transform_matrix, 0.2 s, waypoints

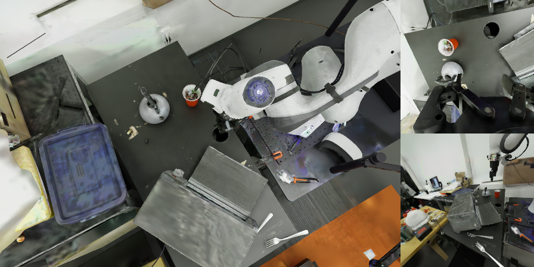R 345 -121 317, 12 -29 -95, 19 94 -27, 80. Camera 537 122 1187, -13 -23 -97, -87 50 0
matrix: -0.974 0.192 0.121 0.345 0.150 0.944 -0.294 -0.121 -0.171 -0.268 -0.948 0.317; gripper: 0.080

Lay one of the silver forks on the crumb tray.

matrix: -0.984 0.155 0.088 0.343 0.120 0.941 -0.315 -0.088 -0.132 -0.300 -0.945 0.298; gripper: 0.072
